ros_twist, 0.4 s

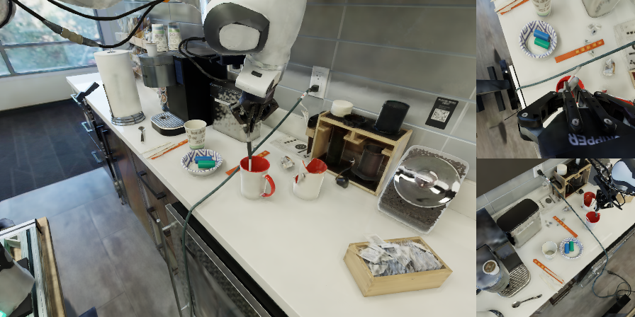R 644 -136 229, 10 36 -93, 96 -28 0, 11. Camera 242 -586 515, 53 65 -54, 78 -63 1

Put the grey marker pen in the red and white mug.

twist: {linear: {x: 0.001, y: 0.002, z: 0.000}, angular: {x: -0.01, y: 0.00, z: 0.00}}
gripper: {position: 0.000}
